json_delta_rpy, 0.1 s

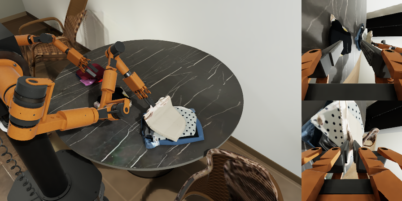R 543 -293 186, 24 -63 -74, 5 -75 66, 9. L 491 152 171, 31 -81 -49, 11 -49 87, 44. Camera -84 -955 1053, 50 54 -68, 73 -68 0

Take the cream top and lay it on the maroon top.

{"right": {"position": {"x": 0.5, "y": -2.5, "z": 5.9}, "rotation": {"roll": -0.6, "pitch": -0.5, "yaw": 0.1}, "grip": 0.00}, "left": {"grip": 0.64}}
